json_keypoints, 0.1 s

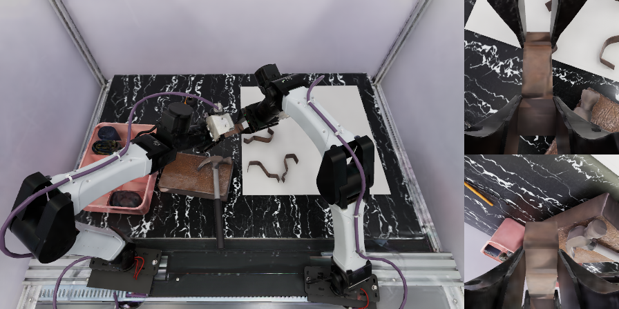R 407 5 149, 20 37 -91, -79 -48 -37, 30. L 353 71 179, 60 -65 -46, -80 -48 -37, 30. Camera -107 -28 852, 50 7 -86, 11 -99 -1
{"right": {"points": [382.6, -39.1, 257.4, 426.2, 17.4, 157.8, 386.8, -6.4, 139.4]}, "left": {"points": [280.3, 149.3, 234.0, 333.1, 59.3, 169.8, 372.6, 83.0, 188.2]}}

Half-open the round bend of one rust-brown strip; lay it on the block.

{"right": {"points": [382.4, -38.9, 257.5, 433.5, 21.8, 161.2, 379.6, -10.8, 136.0]}, "left": {"points": [280.3, 149.3, 234.0, 344.9, 66.4, 175.3, 360.8, 76.0, 182.7]}}
